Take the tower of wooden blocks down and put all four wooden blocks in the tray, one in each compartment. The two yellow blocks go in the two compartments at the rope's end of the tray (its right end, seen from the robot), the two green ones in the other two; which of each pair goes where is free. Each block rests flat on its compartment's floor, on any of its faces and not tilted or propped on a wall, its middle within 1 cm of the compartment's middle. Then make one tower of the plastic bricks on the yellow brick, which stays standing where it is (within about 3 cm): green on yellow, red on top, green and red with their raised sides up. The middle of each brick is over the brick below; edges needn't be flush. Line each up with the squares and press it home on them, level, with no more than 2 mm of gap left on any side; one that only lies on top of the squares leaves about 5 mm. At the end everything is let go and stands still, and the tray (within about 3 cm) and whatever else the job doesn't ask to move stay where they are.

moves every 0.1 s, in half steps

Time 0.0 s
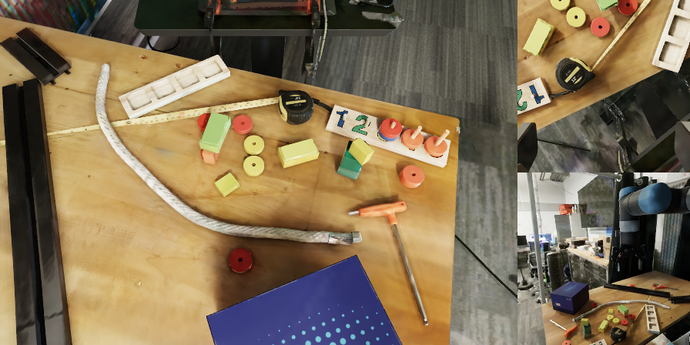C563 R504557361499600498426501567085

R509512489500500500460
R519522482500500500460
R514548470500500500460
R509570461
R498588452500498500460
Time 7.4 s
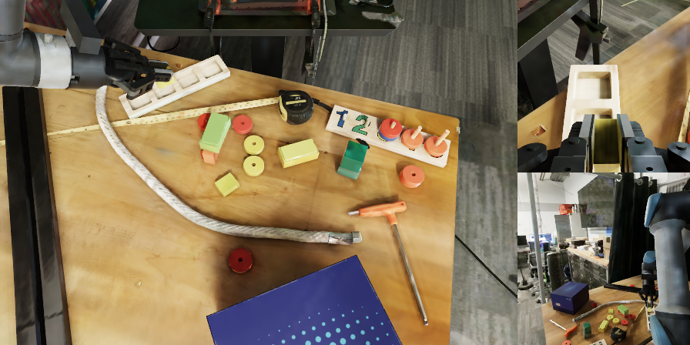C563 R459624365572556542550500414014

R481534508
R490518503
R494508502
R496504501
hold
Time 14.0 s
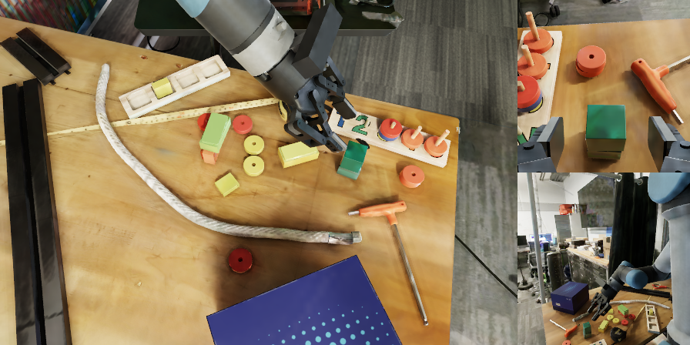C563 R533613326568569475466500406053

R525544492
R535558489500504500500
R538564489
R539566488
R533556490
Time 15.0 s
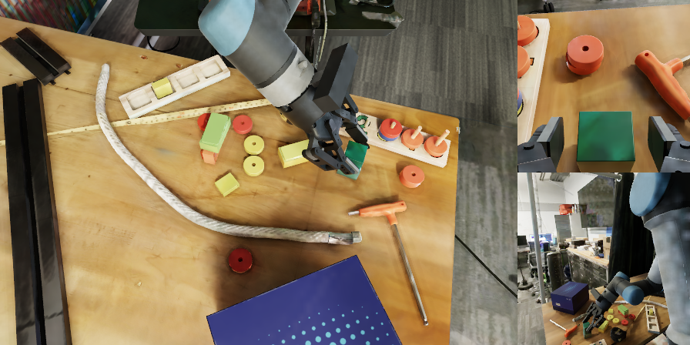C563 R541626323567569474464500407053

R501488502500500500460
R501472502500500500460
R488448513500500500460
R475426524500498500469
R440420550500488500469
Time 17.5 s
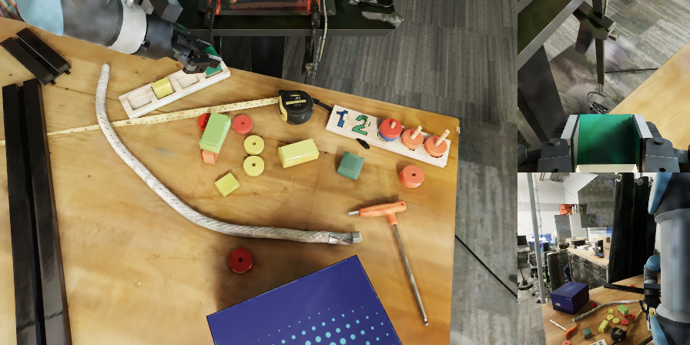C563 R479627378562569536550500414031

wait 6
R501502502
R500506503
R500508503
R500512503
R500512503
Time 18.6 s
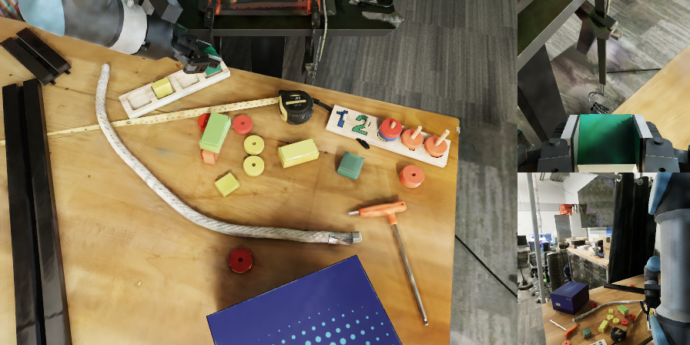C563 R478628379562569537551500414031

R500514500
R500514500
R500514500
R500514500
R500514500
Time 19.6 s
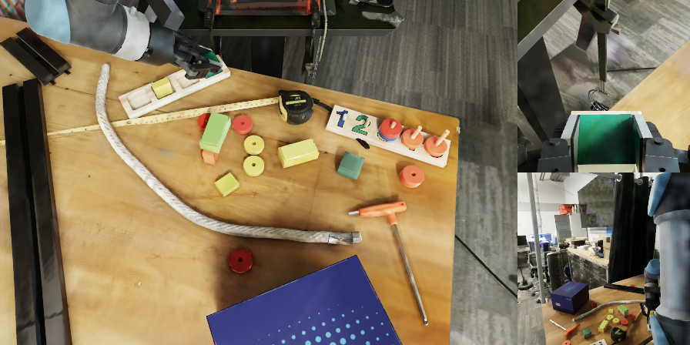C563 R478632379562569537551500414031

R500504500500500500515
R500502500500500500515
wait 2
R499486498
R500472497
R511444488500502500506
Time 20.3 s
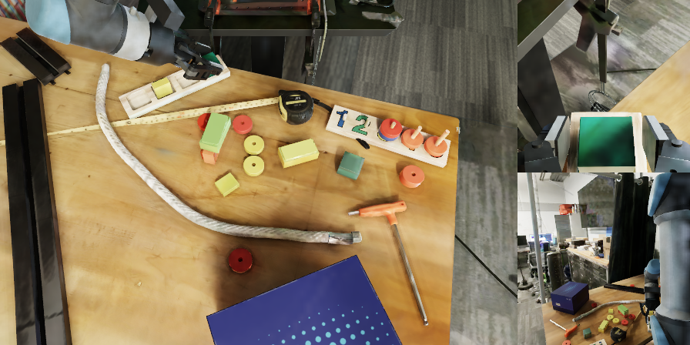C563 R479631379563569537551500414046

R520420478498504501506
R553412448498520501506
R582408420498534501506
R611426393498554501500
R631440373498570501500
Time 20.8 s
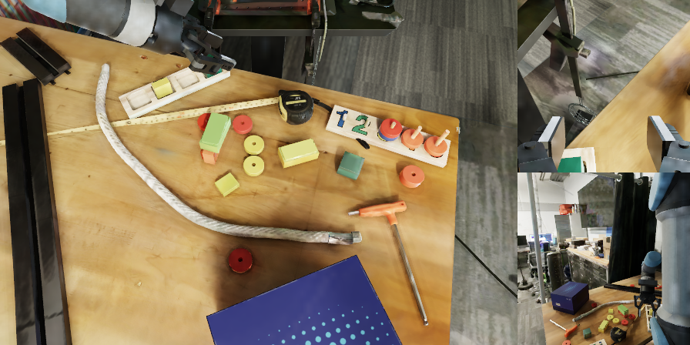C563 R487620371567569528539500408052

R644460360500582500500
R652474355500588500500
R656484353500592500500
R657490351500592500500
R656496353499590498500
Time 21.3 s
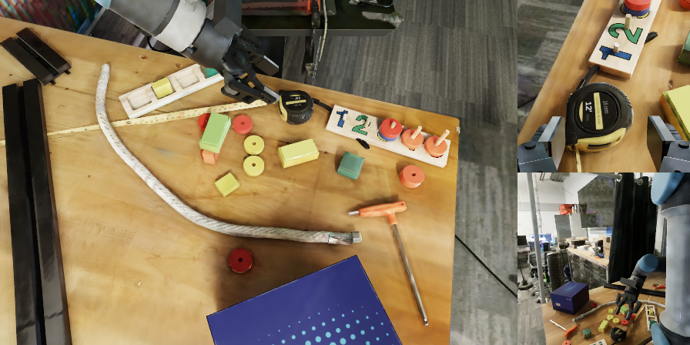C563 R509617349571570497495500400052

R657498354499586498500
R644506367497568497500
R635512381499552496500
R608522411499532496500
R582530436500518497500
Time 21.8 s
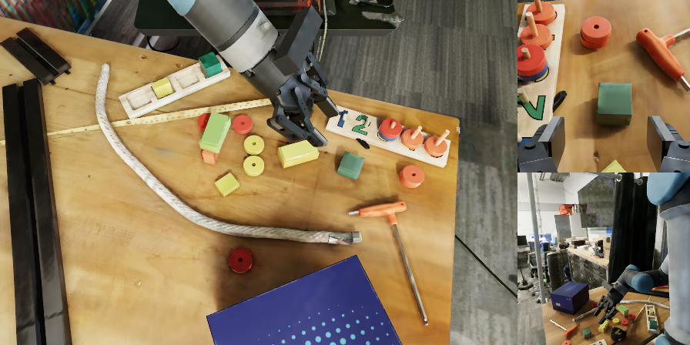C563 R529619330566570473462500408052

R553526460500510497500
R532518478
R517510489
R509504495
R506502498
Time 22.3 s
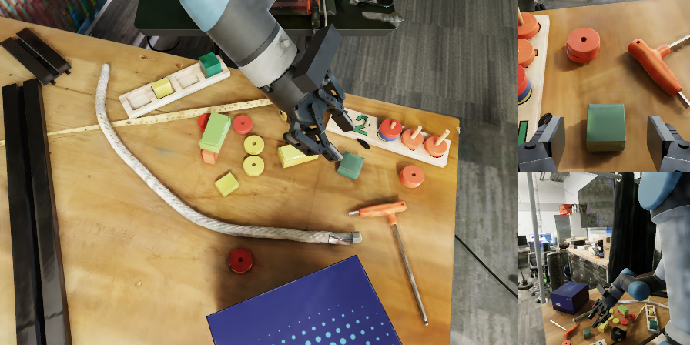C563 R534622326566569471459500409052

R504500499
hold
hold
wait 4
R509516495
R518532490
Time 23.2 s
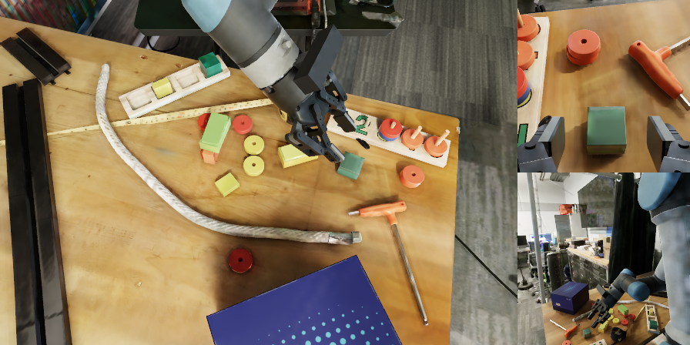C563 R535622326566569471459500409052

R530552485
R537566482
R535564483
R531556484
R521538488
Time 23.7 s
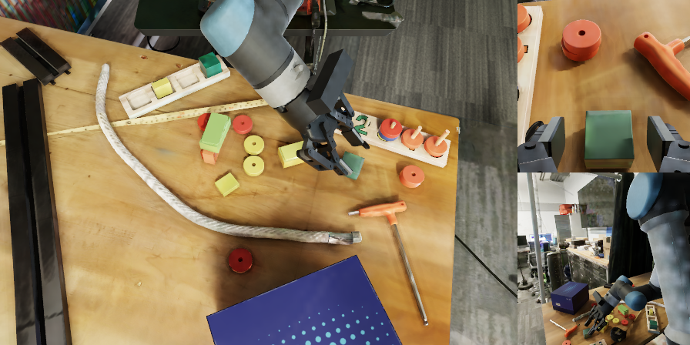C563 R540631324566569471459501409052

R512524490
R506512492498502501473
R502506493498502501473
R499488496498502501460
R499474496498502501460
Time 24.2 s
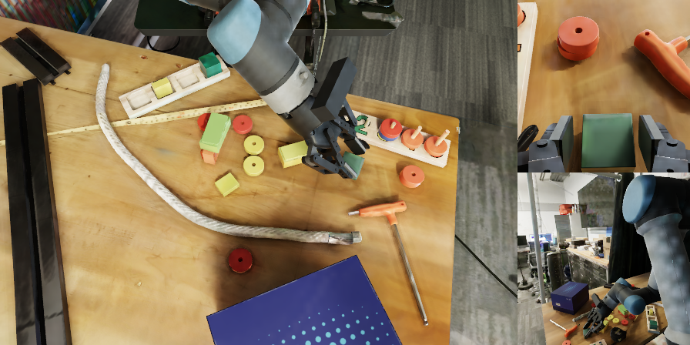C563 R541632323566569470458500409036

R491444502500500500460
R485420507500498500470
R458398528500490500470
R431386543500480500470
R397396567498466501490
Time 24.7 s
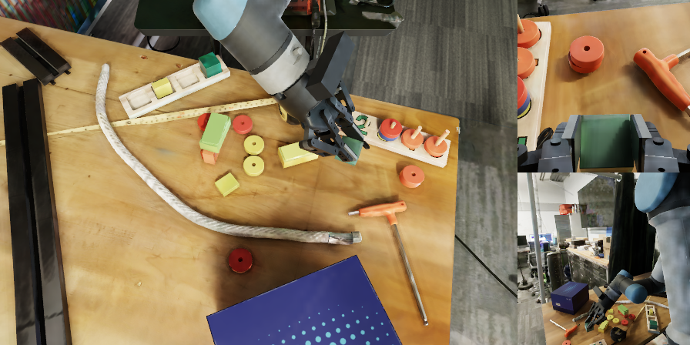C563 R537621326567569473462501408030

R371410583498452501490
R351434600497442500490
R341452609499434498490
R334468614499430498490
R331478617497428497490
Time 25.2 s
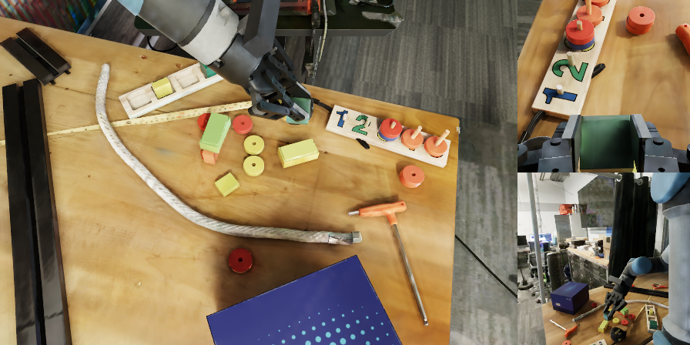C563 R515613340571570493490501401030

R329484616497428497490
R327488618497428497490
R326496616500428497490
R324502617500428497490
R327520615500432497490
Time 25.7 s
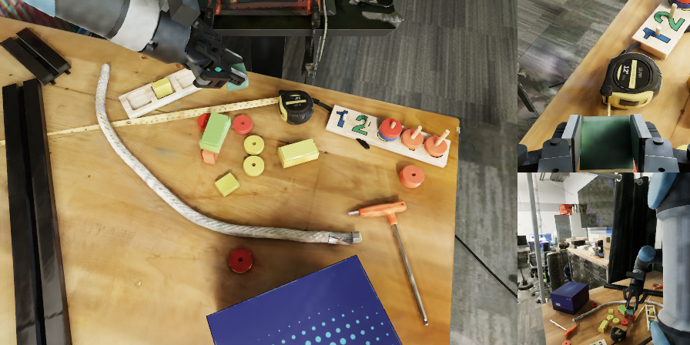C563 R490613357569569520527500404030

R332538611500438497490
R356562593499452498490
R383580575500466500490
R418582551500480500490
R446576532500488500490
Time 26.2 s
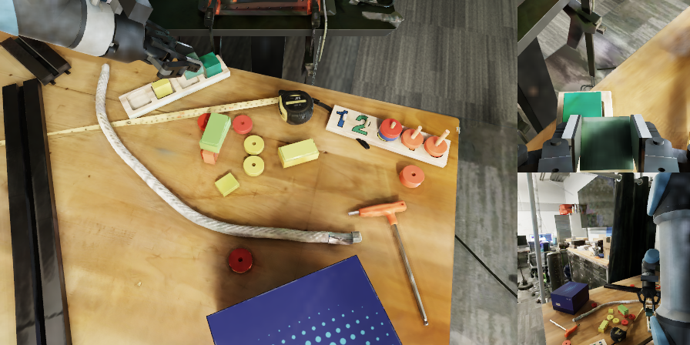C563 R470622370563569535549500413030

R469554519
R483536511
R492520506
R497510505
R498504504
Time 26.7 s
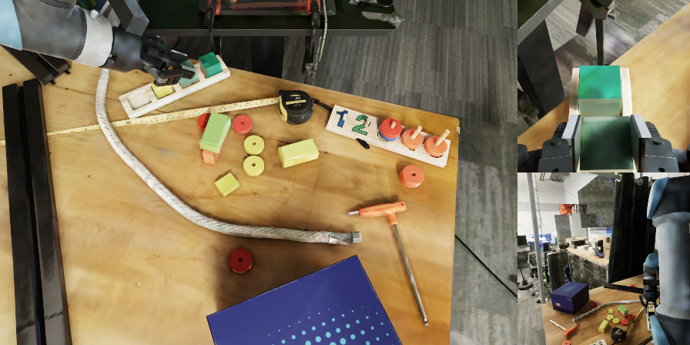C563 R467627372562569536550500414030

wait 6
R501500502500502500490
R498502504501504502490
R498504504
R498508501
R498510501
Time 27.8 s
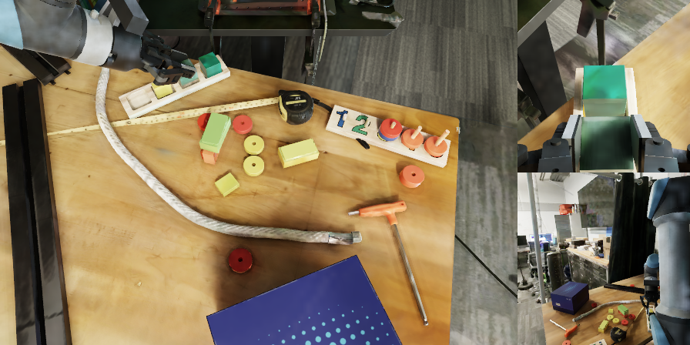C563 R467628373563569536549501413030

R499510498
R499512498
R499512498
R499514498
R499514498
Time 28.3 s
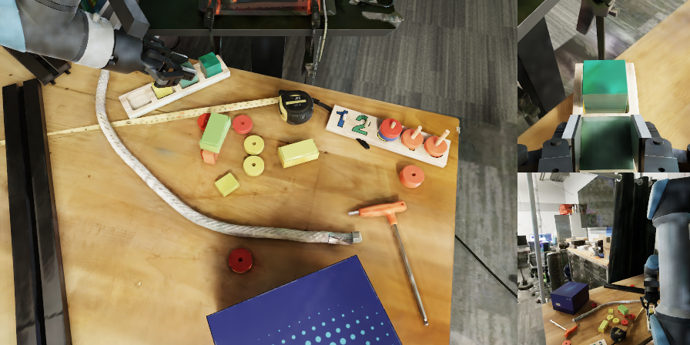C563 R467629373563569536549501413030

R499514498
R500514500
R500510500500500500515
R500508500500500500515
R499506498500500500515
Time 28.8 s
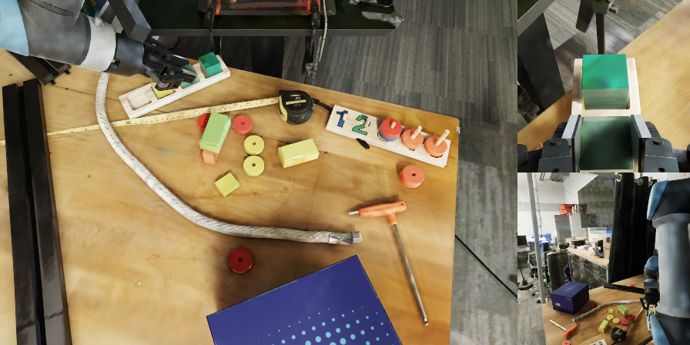C563 R467631373563569536549501413030

R499504498500500500515
R499502498500500500515
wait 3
R499484498
R500470497
R506442482498506501500
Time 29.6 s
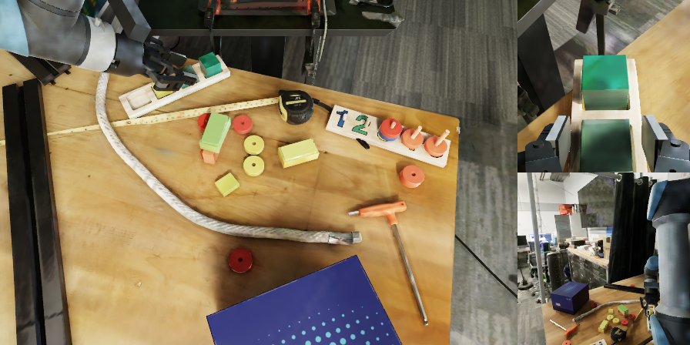C563 R467630373563569536549501413045

R513418466497510505500
R526414431491538521500
R537416401487562534500
R543434377486588549500
R548450365487606558500
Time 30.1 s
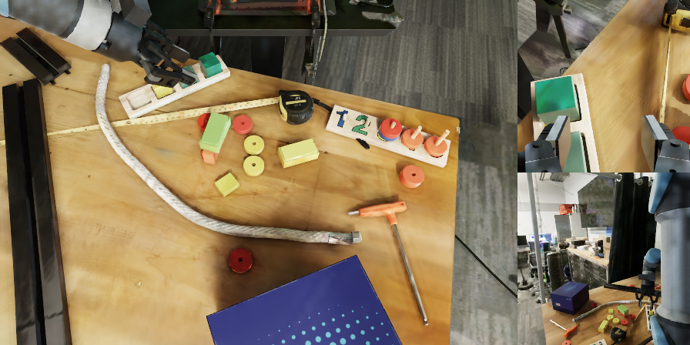C563 R471620362560578519528502404045

R552466357492616565500
R553476355497620568500
R553486355506622569500
R556490356513624568500
R557498354524626566500
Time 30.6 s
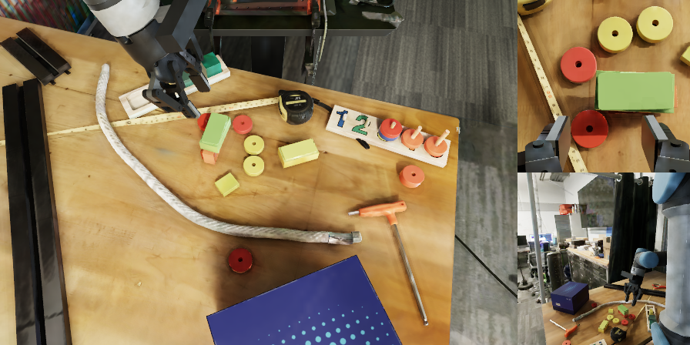C563 R477617342532594493470503405045

R561504352532630565500
R562522350531618555500
R563536345530606548500
R553548368523580536500
R544556394515556524500
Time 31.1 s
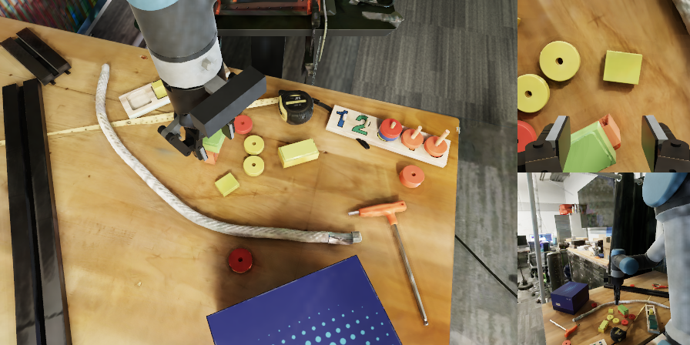C563 R485620323505600498426502432045

R530544430507532515500
R519530460504516507500
R510516478501508504500
R505508490
R503502495
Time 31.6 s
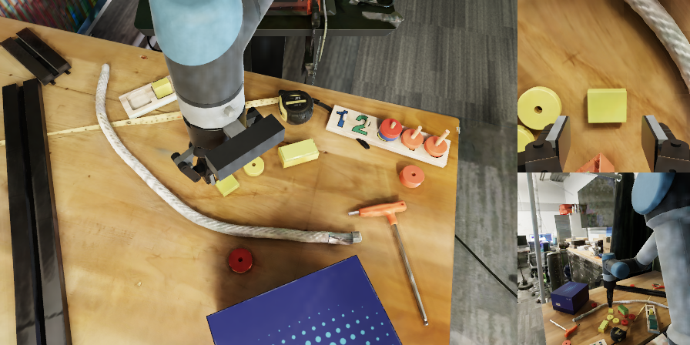C563 R488625316500600500420500440045

hold
hold
hold
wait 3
R498518501
R497534500500496500500
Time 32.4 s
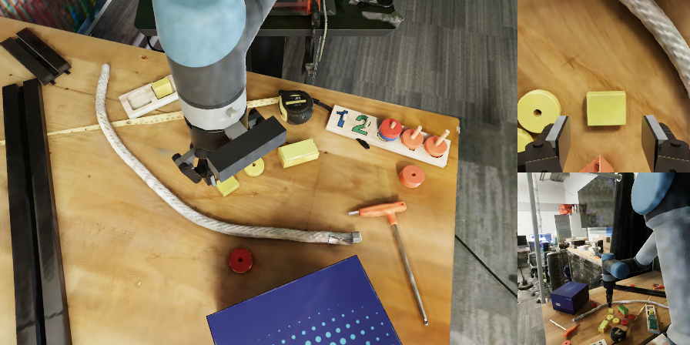C563 R488626316500600500419500441045

R496554501
R497570503
R498570504
R500562506
R500546506
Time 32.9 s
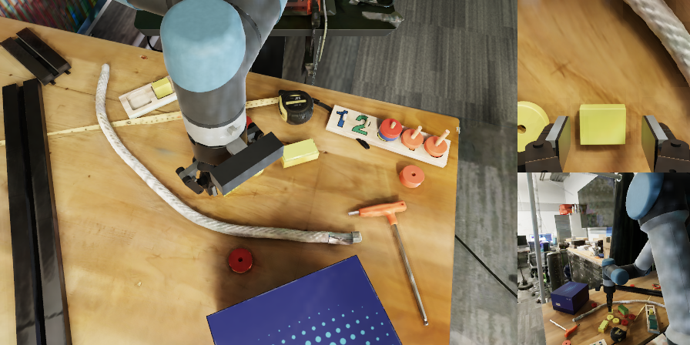C563 R487633315500600499420499439045

R501530507
R501518507
R501512507
R500508506502500499495
R500506506502500499495
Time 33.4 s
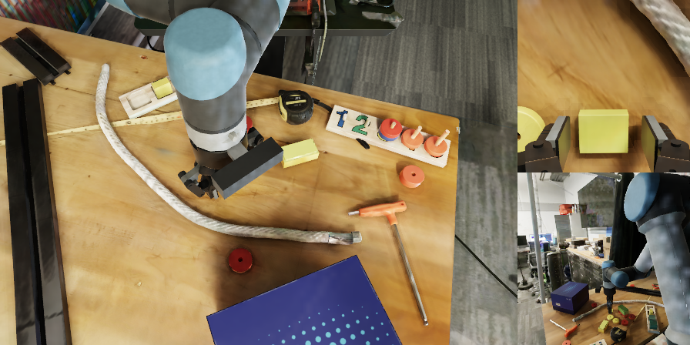C563 R487636315500600499420500439045

R500504506502500499480
R501504504502500499480
R500486503500500500460
R501470502500500500460
R497436505500500500469
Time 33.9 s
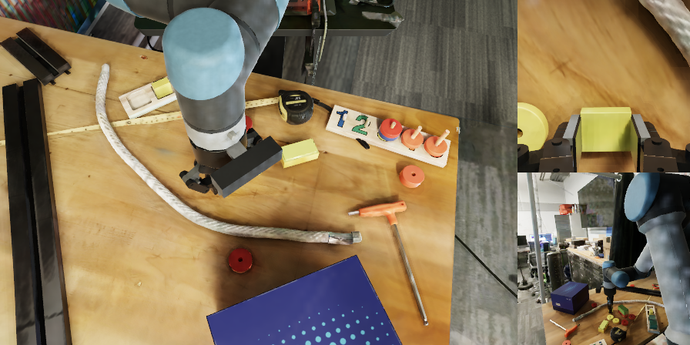C563 R487636316500600500420500439029

R491406508500500500471
R468384527500488500471
R449370545498474501471
R428388566498442501490
R411412583498412501490
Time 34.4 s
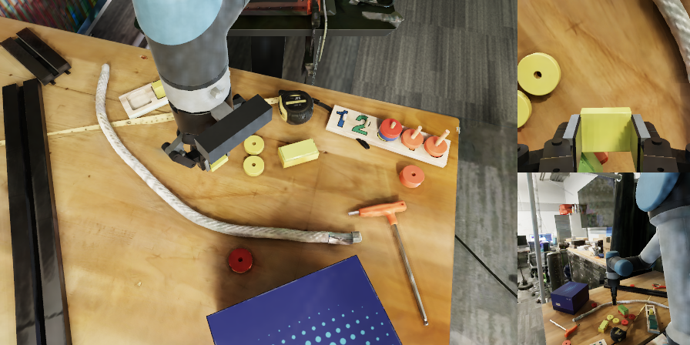C563 R482621322501600501427501431029

R401442597498386501490
R395464602498370501490
R393478606498362501490
R392486607498358501490
R390492609498356501490
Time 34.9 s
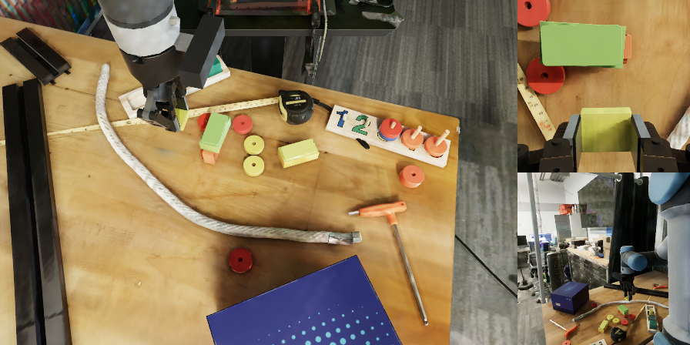C563 R469616335500600501476501403029

R387494611498354501490
R382510618498370501490
R378526622498388501490
R390558609498420501490
R409584590498448501490
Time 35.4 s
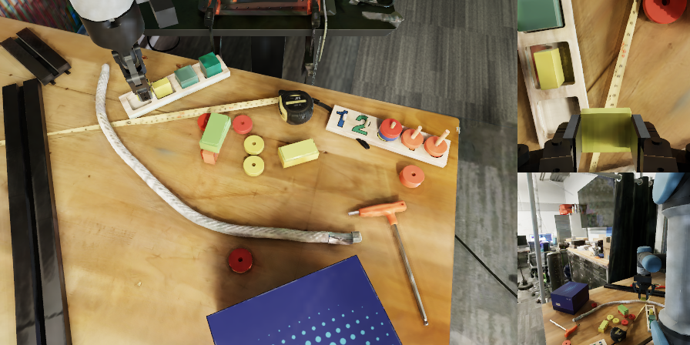C563 R451620353500600500541500409029

R437586561498472501490
R461584538498486501490
R478560521498494501490
R489538509
R494520502
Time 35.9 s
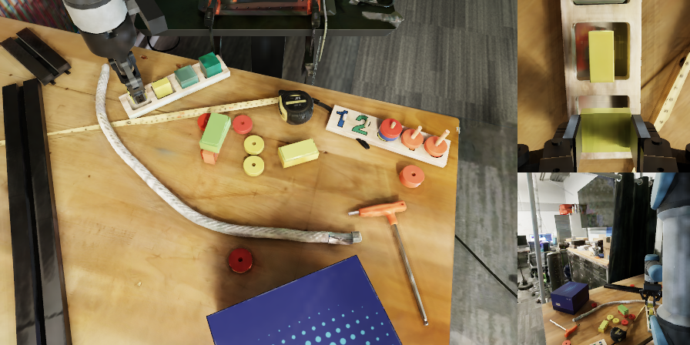C563 R445631359500600500549500413029

R497508500
hold
hold
hold
hold
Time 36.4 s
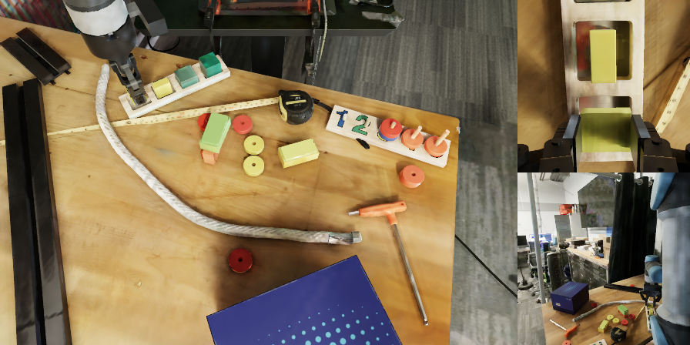C563 R444632359500600500549500413029

R499502498
R497506500502498499490
R497510500
R497512500
R497512500
R497512500
R496510498500500500515
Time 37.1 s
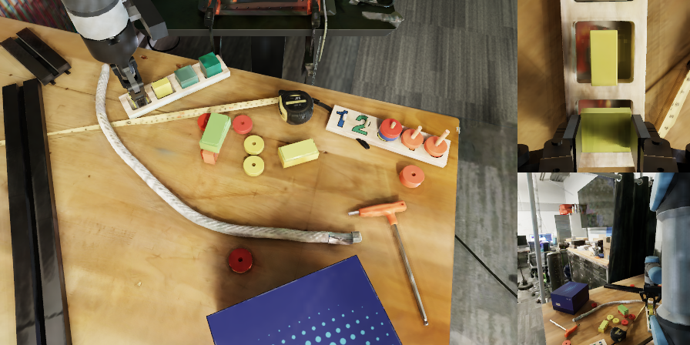C563 R444633359500600500550500413029

R497508500500500500515
R499504498500500500515
R500502500500500500515
R500500500500500500515
hold
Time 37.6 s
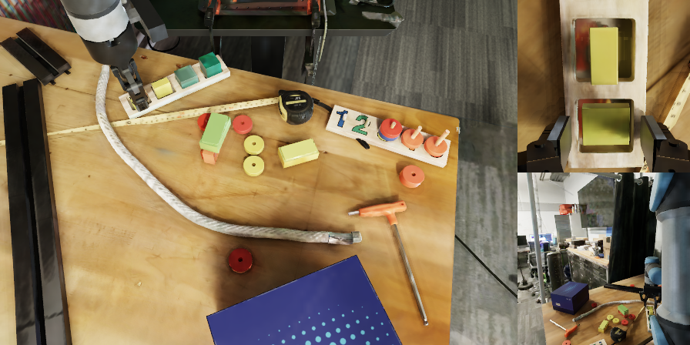C563 R444634359500600500550500413044

hold
R500486500
R500472500
R507442496503506497539
R512414490503510495539
R535396476509536477539
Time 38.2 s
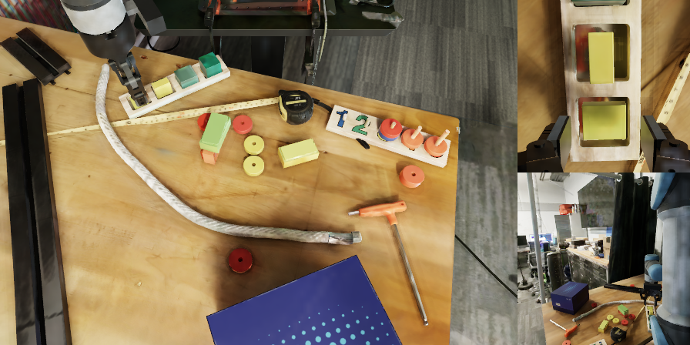C563 R445629359502600501548500412049

R557386462516560460539
R584396445517582443529
R605408432517596430515
R620426422511604423500
R628440415505608420500
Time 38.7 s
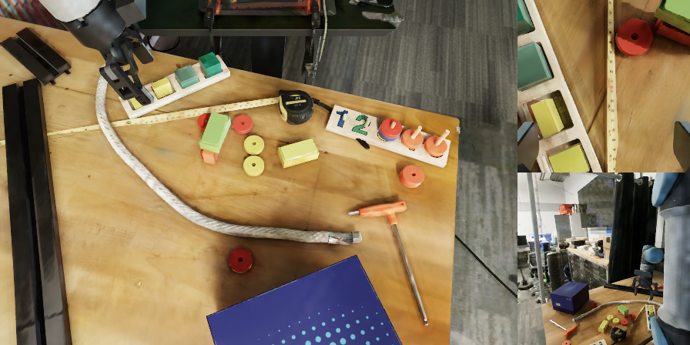C563 R458616351532595501509498400083

R628460413500594429500
R625474412495580439500
R600494429496556459500
R577512445498534473500
R551516465498518486500
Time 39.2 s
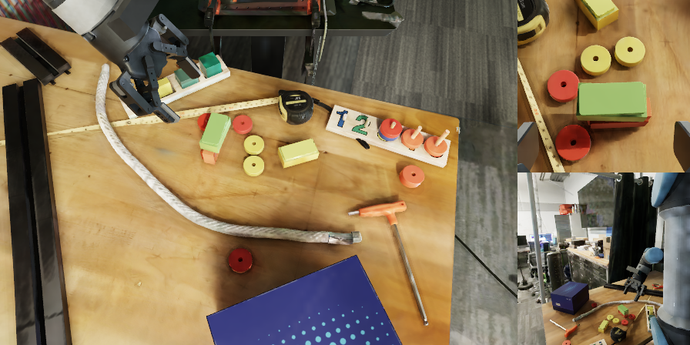C563 R474613340554582483471500404083

R530514480499508493500
R518510490
R509504495
R506502498
hold
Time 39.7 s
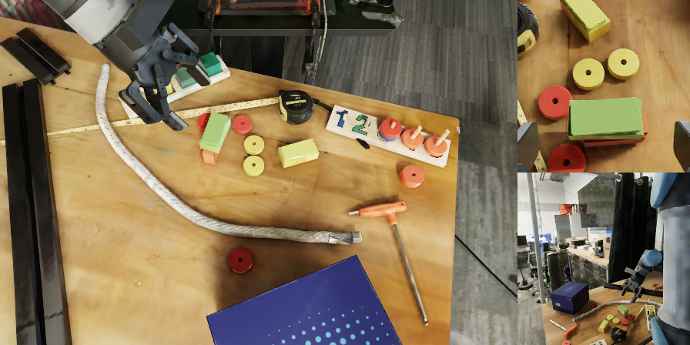C563 R477614338556581482469500405083

hold
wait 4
R504514499
R512528495
R520548493
R528564490
